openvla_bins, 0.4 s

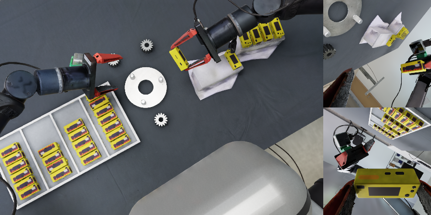R 54 -129 728, -84 49 24, 54 76 35, 60. L -117 -88 748, 82 -18 54, 21 -79 -58, 86. Camera 919, 0 -18 -98

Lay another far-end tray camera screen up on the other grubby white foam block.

142 128 140 131 155 134 138 118 132 142 124 105 143 255
